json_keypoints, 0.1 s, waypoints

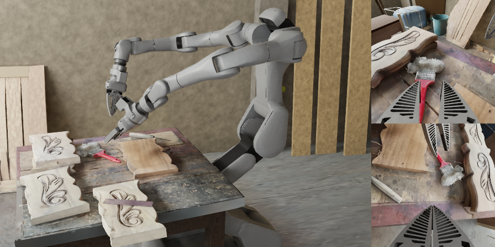R 638 -362 124, 29 34 -89, 95 0 31, 0. L 685 -145 81, 48 -54 -70, -78 -63 -5, 51. Camera 1000 1686 821, -32 -88 -34, -94 34 0
{"right": {"points": [602.5, -402.8, 231.1, 628.4, -362.0, 120.8, 647.4, -362.1, 127.1]}, "left": {"points": [627.6, -80.8, 164.4, 657.5, -167.2, 79.1, 712.2, -122.8, 82.4]}}

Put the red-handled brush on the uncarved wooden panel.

{"right": {"points": [603.2, -404.2, 230.6, 629.1, -362.7, 120.6, 648.1, -362.8, 126.8]}, "left": {"points": [644.5, -65.0, 154.5, 673.3, -151.8, 69.0, 728.9, -107.4, 72.4]}}
